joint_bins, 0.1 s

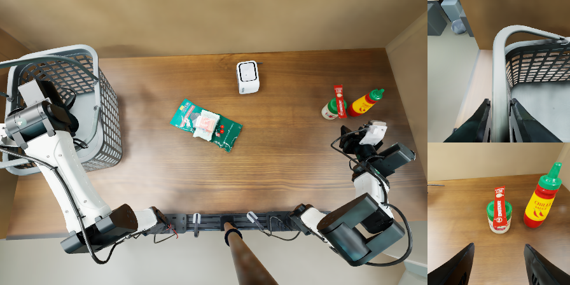R joints -52 80 35 9 -41 -23, 310 -461 151, 90 -7 -44, -8 -100 -1, 60. L joints 28 89 105 -91 -49 -63, 190 500 345, -19 75 -63, 98 17 -10, 20. Camera 43 34 905, 29 1 -96, -2 -100 -2

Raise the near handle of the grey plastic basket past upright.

128 128 128 128 128 128 151 128 128 127 128 127 128 39
